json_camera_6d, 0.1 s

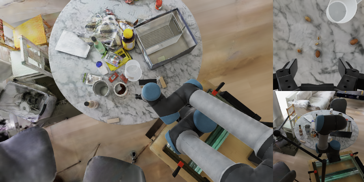R 61 37 895, 0 13 99, 100 -6 1, 67. Camera 966, 0 -13 -99
{"arm": {"position": [0.061, 0.037, 0.895], "rotation": [-0.058, -0.990, 0.126, 0.998, -0.058, 0.007], "gripper": 0.067}}

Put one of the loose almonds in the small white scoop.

{"arm": {"position": [0.061, 0.041, 0.911], "rotation": [-0.001, -0.992, 0.129, 1.000, -0.001, 0.002], "gripper": 0.027}}
